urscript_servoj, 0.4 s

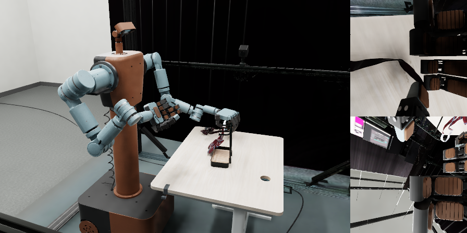R joints 125 -89 80 105 82 -89 20, 402 -160 303, 92 17 34, 23 -96 -16, 78, tips -76 -63 115, -94 -153 119, -71 -165 115, -14 -82 61, 5 -92 53. L joints -106 -95 -112 54 -104 -42 -51, 602 275 53, 5 -3 -100, 100 -1 5, 4, tips -68 86 95, -66 100 99, -41 102 93, -12 82 61, 8 92 53. Camera 851 -1410 766, -32 88 -34, 94 34 0
servoj([2.1778, -1.5461, 1.3943, 1.8244, 1.4298, -1.5502, 0.3419]) # right
rq_move(118) # right
set_thumb([-0.076, -0.063, 0.115]) # right
set_index([-0.094, -0.153, 0.119]) # right
set_middle([-0.071, -0.165, 0.115]) # right
set_ring([-0.014, -0.082, 0.061]) # right
set_little([0.005, -0.092, 0.053]) # right
servoj([-1.8506, -1.6557, -1.9530, 0.9470, -1.8158, -0.7343, -0.8855]) # left
rq_move(248) # left
set_thumb([-0.068, 0.086, 0.095]) # left
set_index([-0.066, 0.100, 0.099]) # left
set_middle([-0.041, 0.102, 0.093]) # left
set_ring([-0.012, 0.082, 0.061]) # left
set_little([0.008, 0.092, 0.053]) # left

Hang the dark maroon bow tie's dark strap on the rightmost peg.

rq_move(114) # right
set_thumb([-0.076, -0.064, 0.115]) # right
set_index([-0.094, -0.152, 0.119]) # right
set_ring([-0.014, -0.082, 0.062]) # right
servoj([-1.7640, -1.5877, -1.8590, 1.4440, -1.4097, -0.6657, -1.5549]) # left
rq_move(252) # left
set_ring([-0.012, 0.082, 0.060]) # left
